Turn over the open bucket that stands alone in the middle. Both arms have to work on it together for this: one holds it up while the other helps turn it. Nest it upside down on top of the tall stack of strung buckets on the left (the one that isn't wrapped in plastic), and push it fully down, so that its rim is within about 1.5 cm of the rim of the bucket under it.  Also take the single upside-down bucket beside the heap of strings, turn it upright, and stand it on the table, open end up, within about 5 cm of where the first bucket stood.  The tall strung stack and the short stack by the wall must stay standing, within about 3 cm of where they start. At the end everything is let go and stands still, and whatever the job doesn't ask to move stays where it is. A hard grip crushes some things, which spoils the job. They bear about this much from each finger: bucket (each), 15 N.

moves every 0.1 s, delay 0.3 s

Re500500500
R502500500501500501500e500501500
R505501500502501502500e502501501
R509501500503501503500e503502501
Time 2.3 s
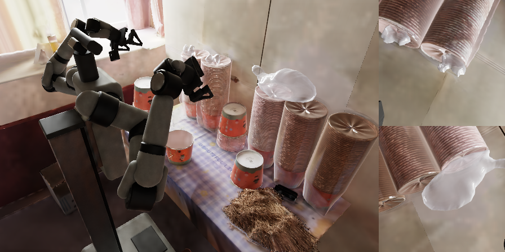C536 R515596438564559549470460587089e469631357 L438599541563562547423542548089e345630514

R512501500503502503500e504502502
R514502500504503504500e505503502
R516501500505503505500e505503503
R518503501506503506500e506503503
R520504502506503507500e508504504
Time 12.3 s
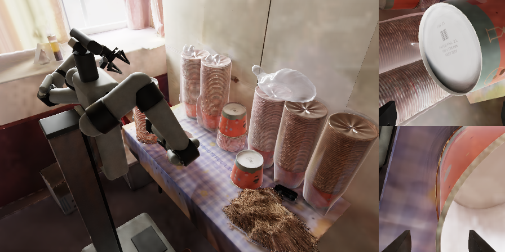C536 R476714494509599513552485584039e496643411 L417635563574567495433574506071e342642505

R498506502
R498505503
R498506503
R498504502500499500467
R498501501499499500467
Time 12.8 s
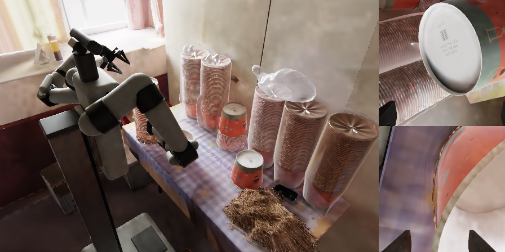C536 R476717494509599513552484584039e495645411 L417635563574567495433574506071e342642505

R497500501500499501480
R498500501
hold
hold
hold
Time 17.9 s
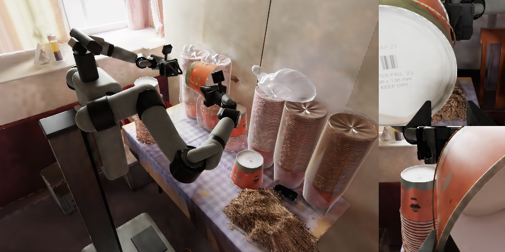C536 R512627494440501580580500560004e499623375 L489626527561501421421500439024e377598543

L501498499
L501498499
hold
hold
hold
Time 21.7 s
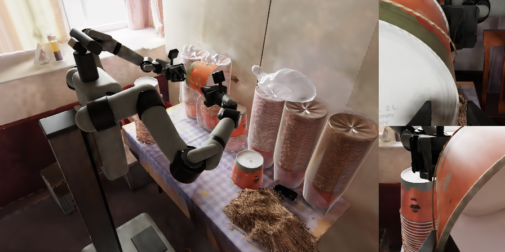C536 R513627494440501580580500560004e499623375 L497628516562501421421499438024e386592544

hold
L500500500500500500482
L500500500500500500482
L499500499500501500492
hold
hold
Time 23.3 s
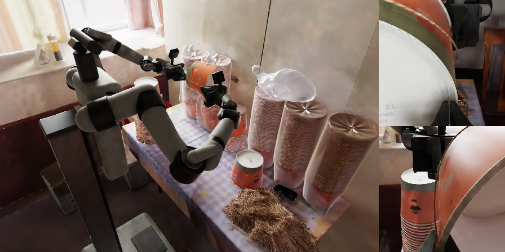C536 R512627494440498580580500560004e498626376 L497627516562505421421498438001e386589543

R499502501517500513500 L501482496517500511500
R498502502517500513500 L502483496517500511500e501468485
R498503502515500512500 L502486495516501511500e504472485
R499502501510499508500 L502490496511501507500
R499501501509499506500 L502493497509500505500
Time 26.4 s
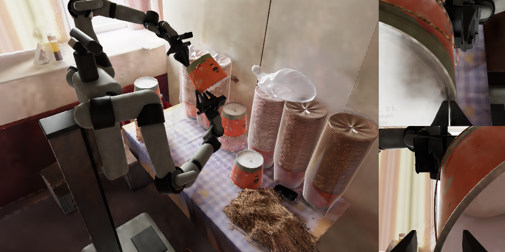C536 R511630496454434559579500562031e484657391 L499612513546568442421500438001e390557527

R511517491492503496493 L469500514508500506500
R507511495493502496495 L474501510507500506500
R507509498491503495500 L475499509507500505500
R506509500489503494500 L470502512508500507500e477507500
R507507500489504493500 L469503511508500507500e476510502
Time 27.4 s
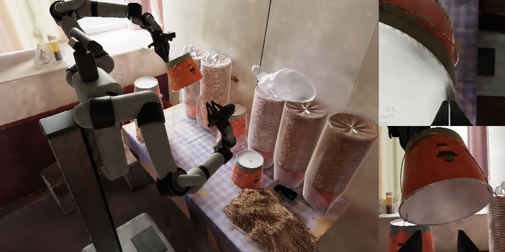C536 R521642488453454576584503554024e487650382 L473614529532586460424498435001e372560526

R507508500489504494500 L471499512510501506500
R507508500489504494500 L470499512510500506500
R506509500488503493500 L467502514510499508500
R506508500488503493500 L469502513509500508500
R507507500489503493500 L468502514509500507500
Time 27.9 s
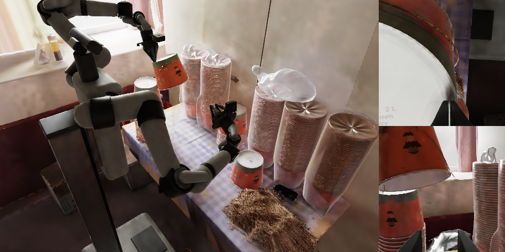C536 R526645487455474585588504548024e491642377 L458616536522594473425499434001e364556518

R507508499488503493500 L466503514510500508500
R507509499488504493500 L468502514510499508500
R506507500490503494500 L472502512508499506500
R505507500491502495500 L476503510506499505500
R504506500493502496500 L480502508506500505500
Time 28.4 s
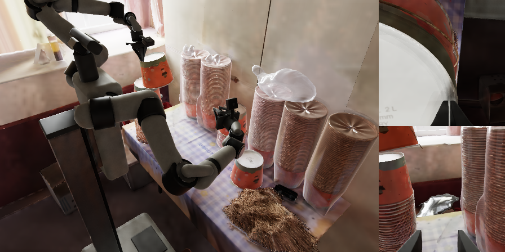C536 R529648486458496591591503542024e493634373 L442618544509599489425500433001e361548505

R503504500494502496500 L485501506505500504500
R503504500495502496500 L488501505504500502500
R502503500496501497500 L492501503503500501500
R501504500496501498500 L493500502503500501500
R501504501497501498500 L494500502
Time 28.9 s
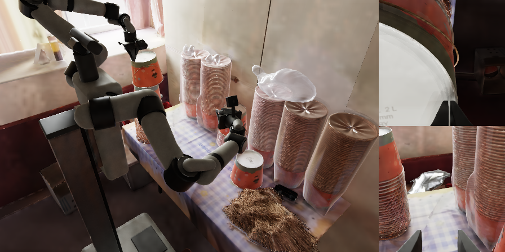C536 R532650486461509592592502539024e495628372 L431620549500600498426499432001e361544498

R501503501497501498500 L493500503502500501500
R501503501497501498500 L494500503502500501500e504495492
R501503501497501498500 L494500503503500501500e504495491
R501503501497501498500 L495500502
R500502501 L497502499
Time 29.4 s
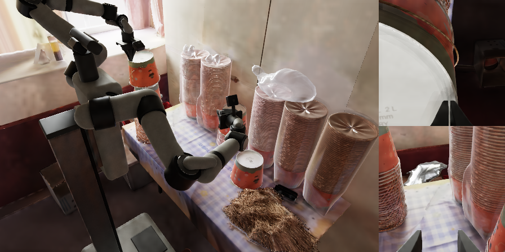C536 R533651486463514592593501537024e495626371 L428620551497600502426499432001e361543495

R499502500 L499501499
R499502501
R500502501
R500502501
hold
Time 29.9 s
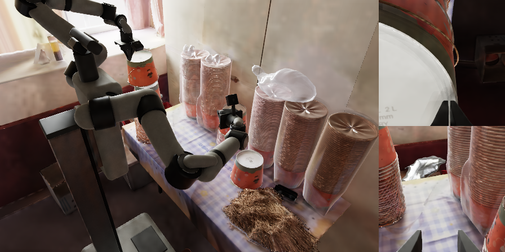C536 R533651486464517592593501536024e496625371 L426620551497600504427500432001e362542493

hold
hold
R502503499498499498500 L500502500
R505506498495497496500 L500503500500500501500
R510510496490495493500 L500506500
R514514495487493491500 L501509501499500502500
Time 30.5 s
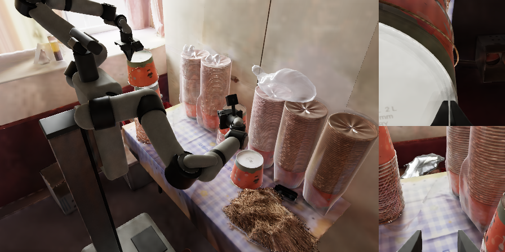C536 R534652486464519592593500536024e496625372 L426620551497600504426500432001e362542493

R515514495486492490500 L502512502
R515513496486493491500 L502514503498500502500
R515514496486493491500 L503516502498500502500
R515514496486492490500 L504517503498500503500
R515514496486492490500 L505516504497500503500
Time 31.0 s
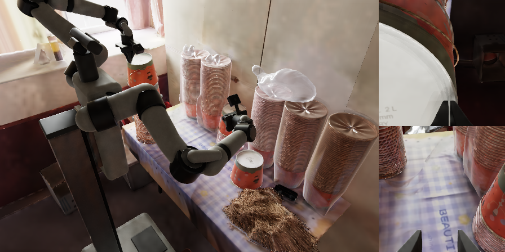C536 R540659483460543581589496546024e499623376 L426624552495600503427498432001e363542495

R514513496486492490500 L505517504496501503500
R515514496486492490500 L505516505496500504500
R514514496486492491500 L505516505497500504500
R514514496486492491500 L503517503496500504500e512505517
R514514496486492491500 L502517502497500503500e512504515
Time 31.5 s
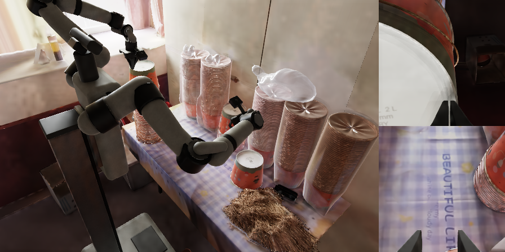C536 R548668480462569561581494558024e503622384 L428632553490599498427491433001e367545504

R514514497486492490500 L502517502
R513514497486492490500e507489521 L501516502499499501500
R512514497486491491500e507487522 L501516501
R515512496485491490500 L502517500
R516511497486492490500 L502517501
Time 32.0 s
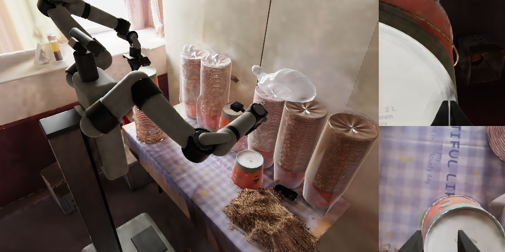C536 R556676476470589535573498569024e507621393 L429640554485599494427485433001e371547512

R511512499488492492500 L501515500
R505510499491494495500e503491516 L501510500e506501504
R504508498492495496500e502488514 L501507500e506499502
R508504499494496495500 L501505499
R508503500495496495500 L501504499
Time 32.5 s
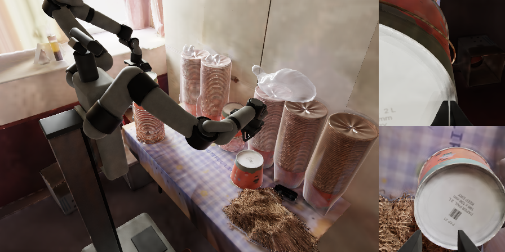C536 R563683473483598509564504577024e509617403 L429648555484599494428484433001e373550516

R504505500495496497500 L501503499
R502507499495497498500e501493512 L501503499
R502506499495497498500e501491512 L501503499
R504503501496497497500 L501503500
R504502502497497497500 L501503500
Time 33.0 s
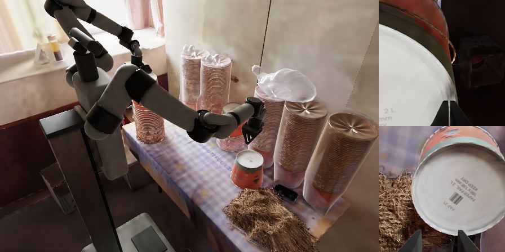C536 R567686472490599497560509579024e510615408 L429650555484599494427485433001e374550517

R501503501498498499500 Le505498499
R498503500 Le505497499
R499502500
R499501500
R498501500
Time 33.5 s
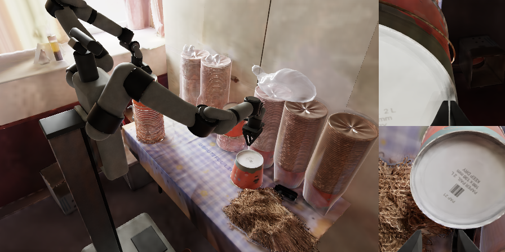C536 R568688471494599491559511580024e510613412 L429651555484599494427485433001e375550517

R498501500
hold
hold
hold
hold
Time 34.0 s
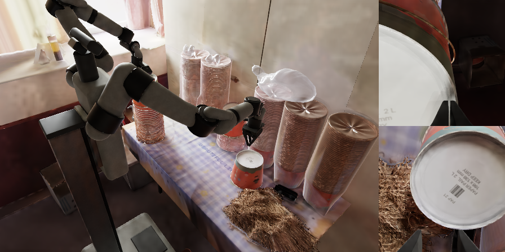C536 R568688471494599491558511581024e510613412 L429651554485599494427485433001e376549517

hold
L500501500
L500503500
L500505500
L500505501
L500504501
L500503501
L500503501
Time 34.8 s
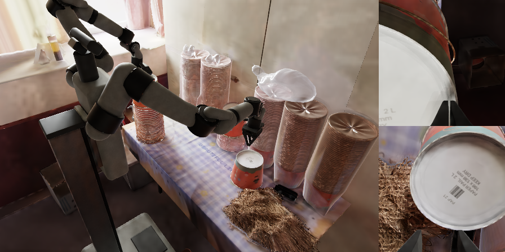C536 R568688471494599491558511581024e510613412 L429652554484599494427484433001e376550518

L500503501e506497499
L500503501e507497499
L499502500
L499502500
L500503500
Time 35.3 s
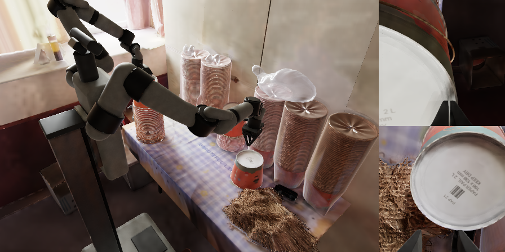C536 R568688471494599491558511581024e510613412 L430654554485599494427485433001e377550518

L500503500
L500504500
L499504500
L500500500
L500500500
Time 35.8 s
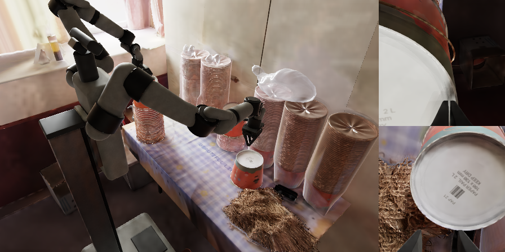C536 R568688471494599491558511581024e510613412 L430654555484599494427485433001e378549518

hold
hold
R500503499 L500500499500500500523
R499505497 L500500499500500500523
R497512494 L500499500500500500514
R497518491
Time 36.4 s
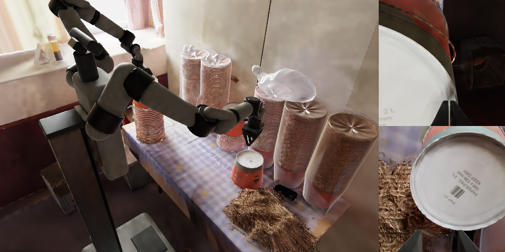C536 R568688471494599491558511581024e510613412 L430655555485599494427485433006e378550518

R496525486e499502494 L500491500
R496527483e499502493 L500484500
R497524484 L500473502501500497500e497485479
R499521487 L500468504501500493500e493484473
R498522489 L500467510503499487500
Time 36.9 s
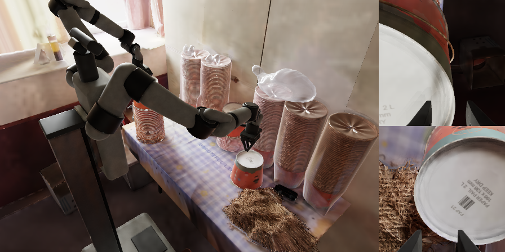C536 R566696468494599490557512582024e510614411 L430653554485599494427485433023e378549517

R497522491 L502471511503499484500
R499515493 L502481509503500488500
R501509497 L502483509504501490500
R501506500 L501486507503501490500
R500507500 L500485508503500491500
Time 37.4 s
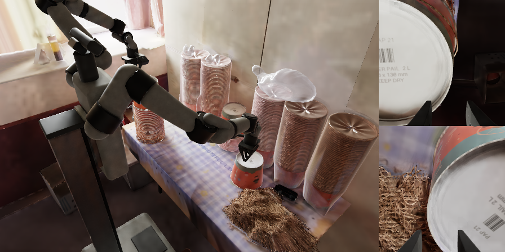C536 R565705463493599490558512581024e509617409 L430641556502600494426498433023e372544507

R500506500 L500487507503500492500
R501505500 L500490506502500494500
R501505500 L500492505502500495500
R501504501 L500492505502500495500
R501503501 L499492504502500495500
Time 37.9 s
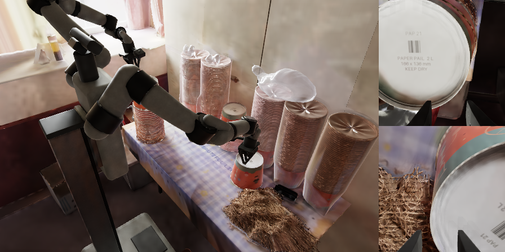C536 R564708462493599490558512581024e509618409 L431635558517598497427511433023e368543502

R501503501 L499491505502500495500
R501502501 L499494504502500497500
R501502501 L499497504
R501502501 L499499502
R501502501 L499499502
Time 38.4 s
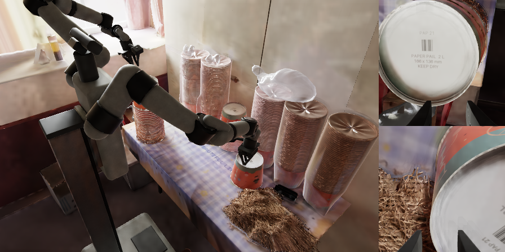C536 R564709462493599490558512581024e509619410 L432632559525597498428518433023e366543500

L499499502
L499499502
L499499501
hold
hold
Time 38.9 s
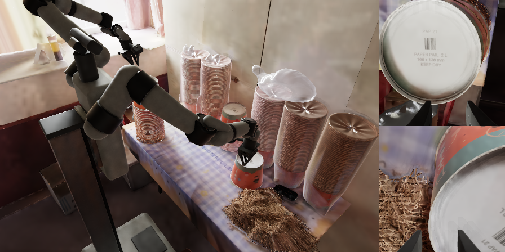C536 R564709462494599490558512581024e509619410 L432631560526597499428519433023e366543499

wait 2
R500503499
R500505499
R499505499
R499503500
R500502501
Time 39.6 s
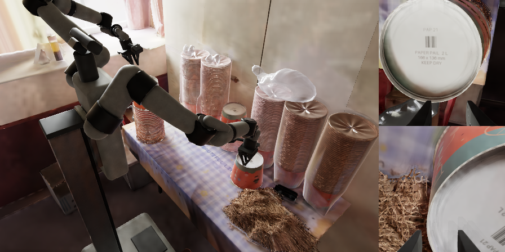C536 R565710462494599490558511581024e509620410 L431631560526597500428519433023e366543499

R500503501
R499503500
R498503500
R499503500
R499503500
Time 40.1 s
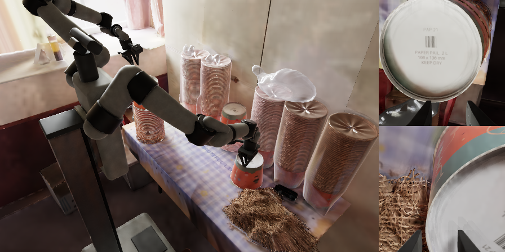C536 R565712462494599490558511581024e508621411 L431631560526597500428519433023e366543499

R499503500
R499502500
R500502500
R499503500
R498504500
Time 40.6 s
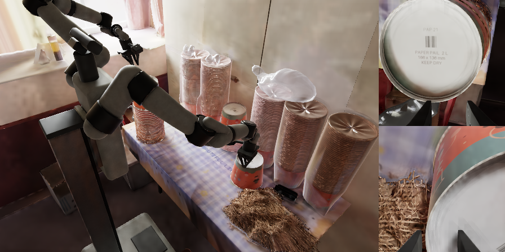C536 R565713462494599490558511581024e508621411 L431631560526597500428519433023e366543499

R498505499
R500500500
R500500500
hold
hold
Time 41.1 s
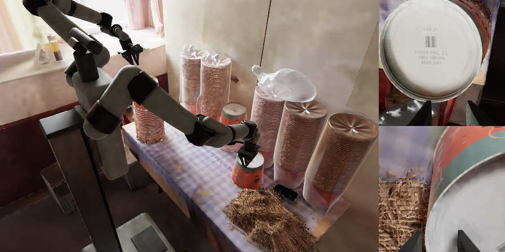C536 R565713462495599491558511581024e508621411 L431631560526597500428519433023e366543499

R499500499500500500481
R499500500500500500481
R499500498499500500492
hold
hold
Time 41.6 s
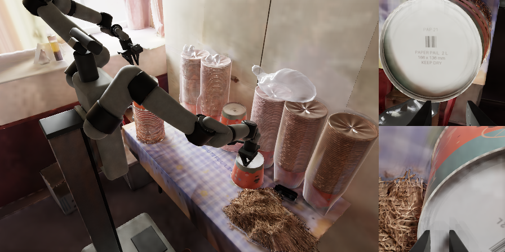C536 R566713462494599491558510581007e508622412 L431631560526597500428519433023e366543499

hold
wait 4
R500496500
R500493500
R498481497
R498469495
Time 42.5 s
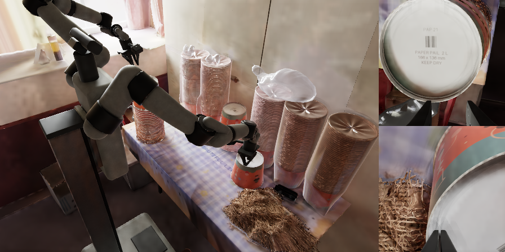C536 R565713463495599491557511581001e508621411 L431631560526597500428519433023e366543499

R497461492
R495461488502502499500
R493468488
R492469490504504502500 L503500499497501499509
R487467497507505505500 L507499498495501497509
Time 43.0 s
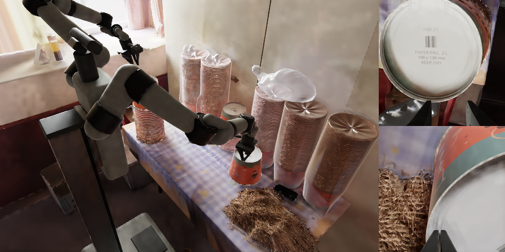C536 R561702462494599491556511582001e509614404 L431631560526597500428519433023e366543499

R492475499505504503500 L506499498496500497506
R493478502507506505500 L514500493492502495500
R486476508512507509500 L521499489486503492500
R485471511515508510500 L527499488483503490500
R488471510515509509500 L529498487482504489500
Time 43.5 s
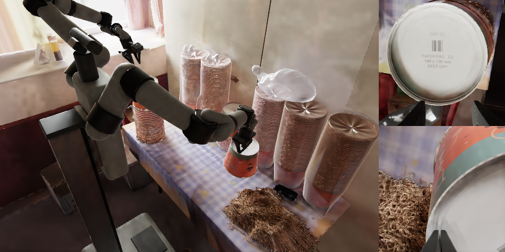C536 R554689460487599499560508580001e507605393 L433630560530595497428520433032e366545501

R486473510514508510500 L530497487482504489500
R484473511514508510500 L529498488482504489500
R485472511514508510500 L530497487482504489500
R486471511515508510500 L529497487482504489500
R487472511515508510500 L529497486482504489500
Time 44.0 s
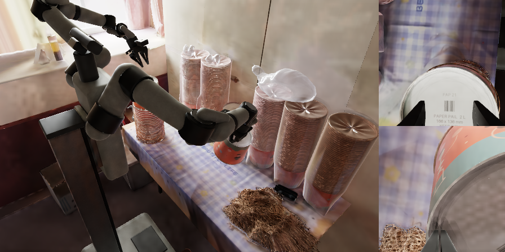C536 R544677465470592525569503572001e504600386 L446628555545584470428514432032e364552513

R485472511515508510500 L529496487482504489500
R486471511515506510500 L529496487482504489500
R488470510515505510500 L528497488482504489500
R490470510515503510500 L528497488481504489500
R491469511515502510500 L528497487481504489500
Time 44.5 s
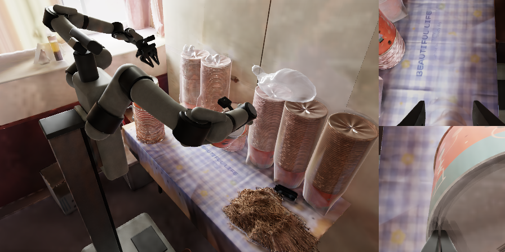C536 R535664471458575551578501563001e501595380 L460626550557561445426509433032e364566526

R491469511516501511500 L527496487481504488500
R490469510516500512500 L527495487481504488500
R490469510516500512500 L527496488481503489500
R490469510516500511500 L528495488481504488500
R490470510515500510500 L525495487485503490500
